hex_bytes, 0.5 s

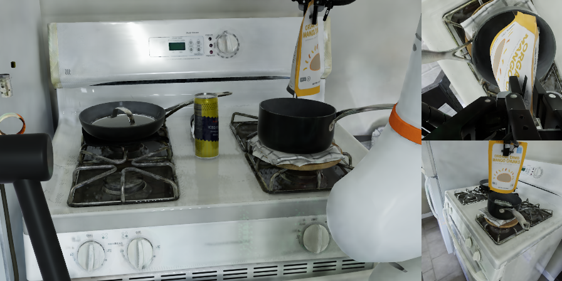R 197 161 1096, -1 100 3, -95 -2 32, 11. Camera 494, 0 36 93, 100 0 0

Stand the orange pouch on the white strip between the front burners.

98CA6A7DA7FF80E5D3FFF
